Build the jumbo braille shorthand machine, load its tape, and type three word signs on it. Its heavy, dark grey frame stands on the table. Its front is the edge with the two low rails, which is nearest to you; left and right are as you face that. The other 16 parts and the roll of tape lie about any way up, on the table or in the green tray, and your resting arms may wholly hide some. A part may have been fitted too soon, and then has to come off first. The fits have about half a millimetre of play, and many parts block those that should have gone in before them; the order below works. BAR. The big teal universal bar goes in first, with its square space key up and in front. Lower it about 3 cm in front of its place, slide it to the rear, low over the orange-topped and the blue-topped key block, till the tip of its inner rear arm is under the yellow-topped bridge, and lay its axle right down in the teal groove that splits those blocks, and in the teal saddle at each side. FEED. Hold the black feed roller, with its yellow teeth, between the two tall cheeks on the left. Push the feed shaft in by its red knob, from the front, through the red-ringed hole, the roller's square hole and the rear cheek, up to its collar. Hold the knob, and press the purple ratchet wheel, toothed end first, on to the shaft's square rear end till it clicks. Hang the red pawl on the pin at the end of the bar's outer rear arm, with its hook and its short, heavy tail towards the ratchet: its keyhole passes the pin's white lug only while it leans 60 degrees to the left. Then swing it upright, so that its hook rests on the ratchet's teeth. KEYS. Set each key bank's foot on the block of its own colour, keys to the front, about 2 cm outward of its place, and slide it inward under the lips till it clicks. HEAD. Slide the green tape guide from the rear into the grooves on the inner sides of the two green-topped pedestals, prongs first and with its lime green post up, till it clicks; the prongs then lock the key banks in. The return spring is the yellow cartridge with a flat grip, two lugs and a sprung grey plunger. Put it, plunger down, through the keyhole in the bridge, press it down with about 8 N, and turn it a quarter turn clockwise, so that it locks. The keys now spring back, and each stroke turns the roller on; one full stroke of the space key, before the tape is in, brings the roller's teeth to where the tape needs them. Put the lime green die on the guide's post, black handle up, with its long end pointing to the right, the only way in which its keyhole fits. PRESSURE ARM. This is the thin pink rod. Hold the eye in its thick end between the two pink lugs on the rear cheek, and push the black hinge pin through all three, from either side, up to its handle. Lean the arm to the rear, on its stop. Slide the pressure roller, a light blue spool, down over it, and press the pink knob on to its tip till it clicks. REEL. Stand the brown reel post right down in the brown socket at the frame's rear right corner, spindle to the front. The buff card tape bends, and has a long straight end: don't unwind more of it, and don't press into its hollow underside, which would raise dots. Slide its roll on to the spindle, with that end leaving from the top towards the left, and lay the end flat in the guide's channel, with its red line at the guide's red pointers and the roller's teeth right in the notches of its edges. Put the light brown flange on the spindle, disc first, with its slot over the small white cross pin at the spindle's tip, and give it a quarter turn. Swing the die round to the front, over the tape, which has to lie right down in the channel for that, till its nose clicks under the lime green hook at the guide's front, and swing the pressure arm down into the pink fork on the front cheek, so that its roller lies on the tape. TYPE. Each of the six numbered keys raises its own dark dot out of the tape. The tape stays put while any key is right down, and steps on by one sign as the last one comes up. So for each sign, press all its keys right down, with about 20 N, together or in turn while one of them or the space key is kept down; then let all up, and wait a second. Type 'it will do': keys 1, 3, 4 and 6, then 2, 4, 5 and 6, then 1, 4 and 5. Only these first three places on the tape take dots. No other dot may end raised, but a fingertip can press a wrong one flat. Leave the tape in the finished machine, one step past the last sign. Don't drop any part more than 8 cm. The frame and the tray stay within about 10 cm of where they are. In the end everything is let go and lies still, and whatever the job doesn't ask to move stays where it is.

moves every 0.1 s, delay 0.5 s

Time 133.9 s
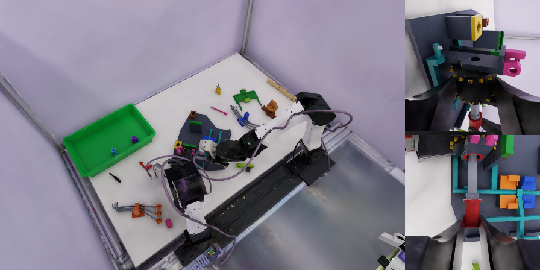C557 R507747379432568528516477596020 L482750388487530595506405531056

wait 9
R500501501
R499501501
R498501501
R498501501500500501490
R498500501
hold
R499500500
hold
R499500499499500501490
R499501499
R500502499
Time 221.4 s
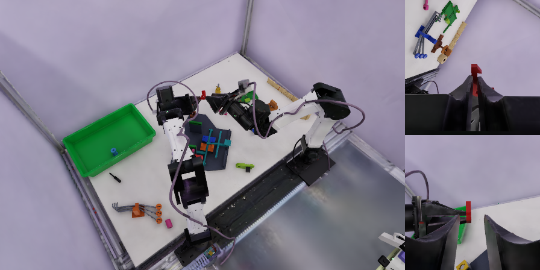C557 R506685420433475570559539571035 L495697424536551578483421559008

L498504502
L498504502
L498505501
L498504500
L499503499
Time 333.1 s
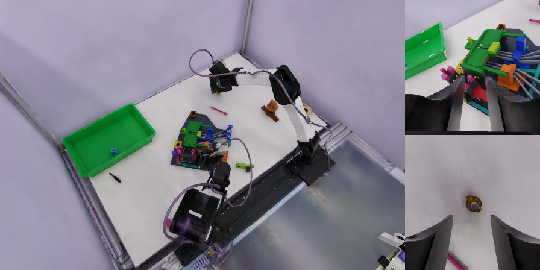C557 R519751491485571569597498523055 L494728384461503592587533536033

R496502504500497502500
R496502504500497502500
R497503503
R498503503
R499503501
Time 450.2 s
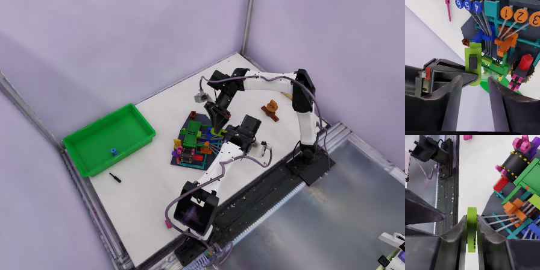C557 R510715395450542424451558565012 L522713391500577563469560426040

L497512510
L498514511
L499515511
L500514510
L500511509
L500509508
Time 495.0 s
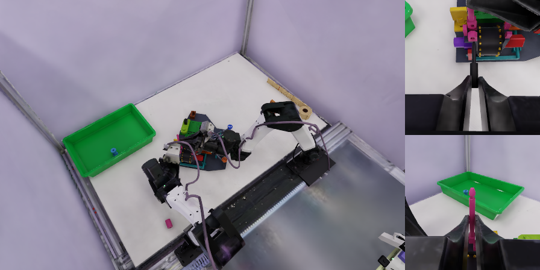C557 R474718387405474517518499598007 L469737369515548587598503481012

R501509496
R501509496
R501509496
R501509497
R500509497
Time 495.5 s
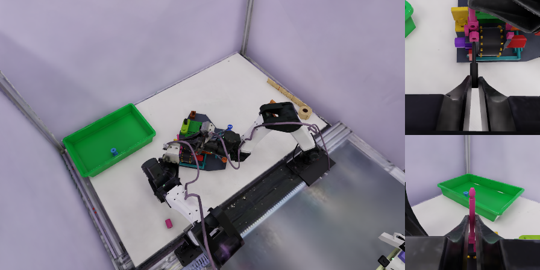C557 R474718387406472517518499598007 L469737370515548586598502482012

R500509496
R500509496
R500509496
R500509496
R500509497
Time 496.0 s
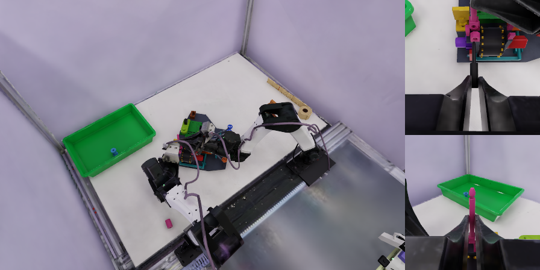C557 R474718387406472518518500598007 L469737370514548586598502483012

R500509496
R500509496
R500509496
R500509497
R501501498500500499494
R501493500
R502491498
R503489496501500498494
R503491496
R503492496
R503493496
R503494496
R503493496
R503493496
R503493496
R503493496
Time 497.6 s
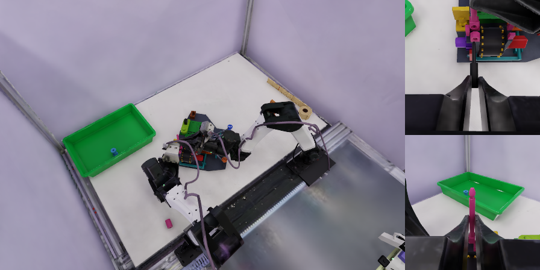C557 R474718387405474517518499598007 L469737370514548586598502483012

R503494497
R503494497
R503494497
R502494498
R501494498
R500489501500500504494
R499479502499500508494
R499479502499500508494
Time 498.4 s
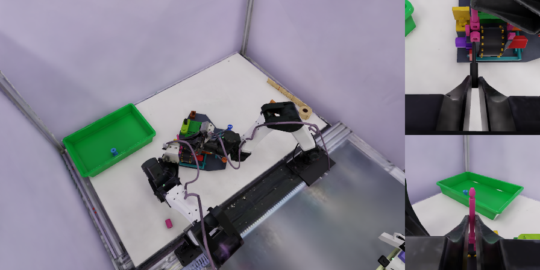C557 R474718387405475518519499598007 L469737370514548586598502483012

R499480502499500508494
R499480501499500508494
R499480501499500507494
R499480501499500507494
R499481501499500507494
R499483501499500506494
R499486501499500505494
R500491501500500503494
R500494501
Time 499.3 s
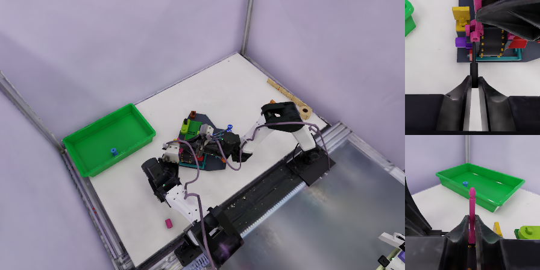C557 R475722386404480518519496598007 L469737370514548586598502483012

R500496501
R500498500
hold
hold
hold
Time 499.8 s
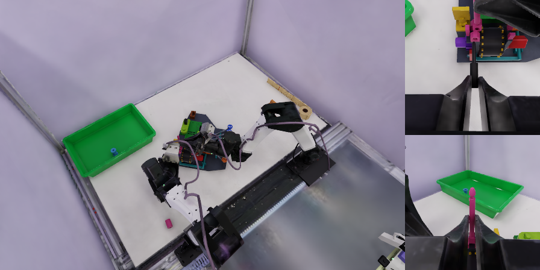C557 R475718386405475518519498598007 L469737370514548586598502483012

hold
hold
hold
hold
hold
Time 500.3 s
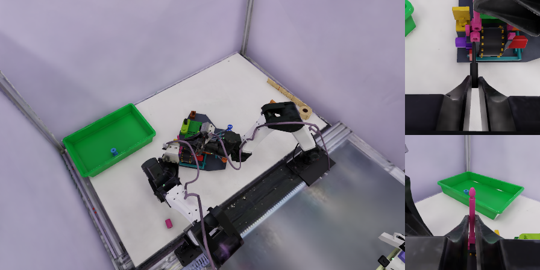C557 R475718386405475518519498598007 L469737370514548586598502483012

hold
hold
R500502501
R500502501
R500502502497500500494
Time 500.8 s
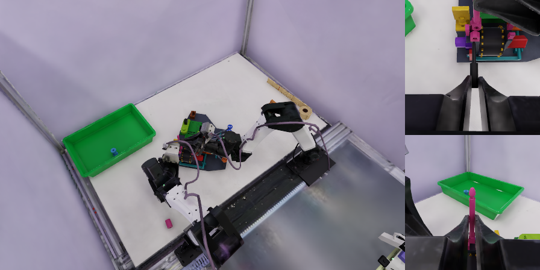C557 R475718386405474518519498598007 L469737370514548586598502483012

R500502504494500500494
R500503505491500501494
R500505505490500501494
R501506504491500501494
R501507503492501500494
R501507502495501500494
R501508503496501500494
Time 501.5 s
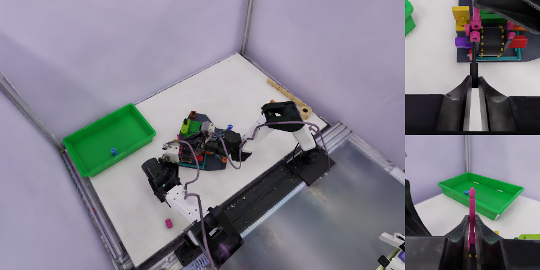C557 R475717386405474518519501598007 L469737370514548586598502483012

R501508503
R501509504
R502508505
R502508505
R502508505
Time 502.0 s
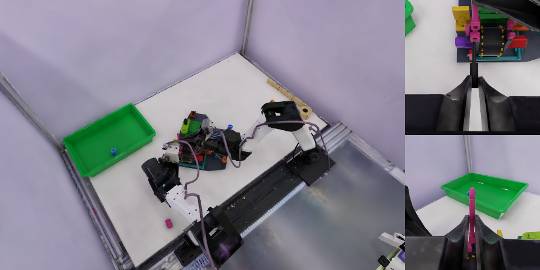C557 R475717387405474519517509598007 L469737370514548586598502483012

R503508505
R503508504501501499494
R503509503502501499494
R502509498504500498494
R502510494506500498494
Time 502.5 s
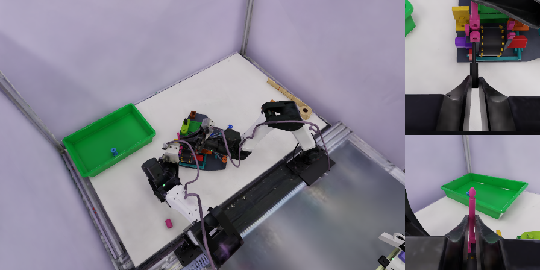C557 R475717388406474520518510598007 L469737370514548586598502483012

R501511492507500497494
R501512491508500497494
R500513489508499497494
R500514488508499497494
R500515489507499498494
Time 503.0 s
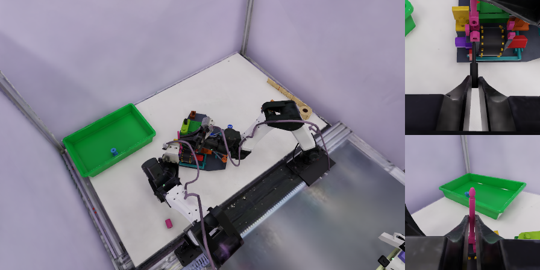C557 R475717389406474521519510598007 L469737370514548586598502483012

R500516489506499498494
R500517490505499498494
R499518491504499497494
R499519492503499497494
R499520492503499497494
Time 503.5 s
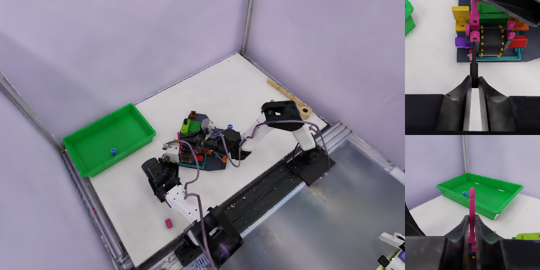C557 R475717388406474520520504598007 L469737370514548586598502483012

R499520492502499497494
R499520492502499497494
R499518493502499497494
R500511496
R499511498501499497494
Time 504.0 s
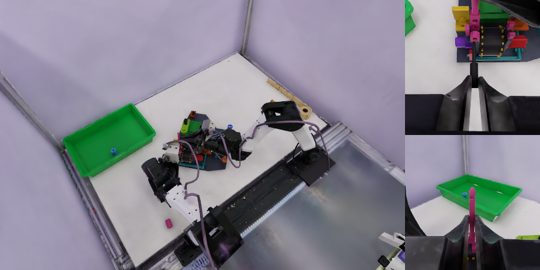C557 R475716388406473519520501598007 L469737370514548586598502483012

R499511498500499496494
R499511499500499496494
R500506500
hold
R501497500
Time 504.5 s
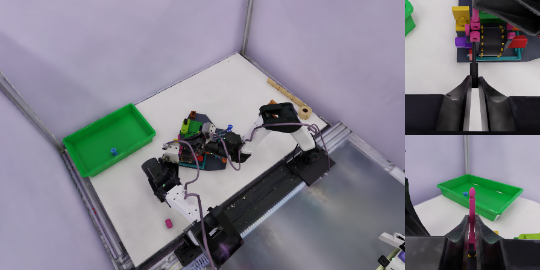C557 R475718386406471518519499598007 L469737370514548586598502483012

R501496500
R501496500
R501496500
R501496500
R501497500
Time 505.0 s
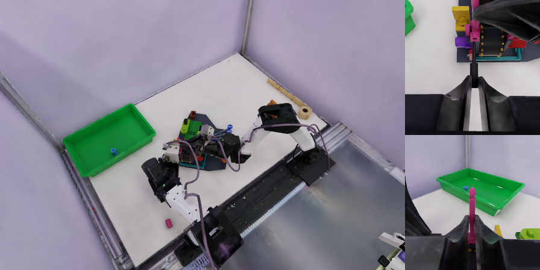C557 R474722386405475518519498598007 L469737370514548586598502483012

R501497500
R501496500
R500496500
R500496500
R500495500
R500498500
R499500501499501500494 L500500501
R499499501 L501499501501500501490
R498498501
R498498501
R498498501 L499497501
R499498501 L498496502
R499498501 L498496502
R499498501 L498497501
R499498501 L498498501
R499498501
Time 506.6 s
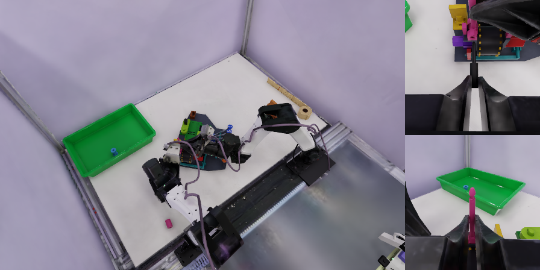C557 R475722386405476518519498598007 L470738370515549586598501482012

R499498501
R499498501
R499498501
R499498501
R499498501
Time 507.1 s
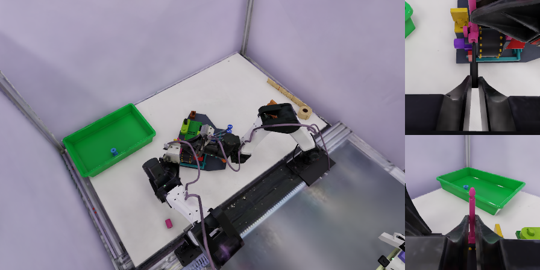C557 R475722386405476518519498598007 L470737370515548587598503482012

hold
hold
hold
hold
hold
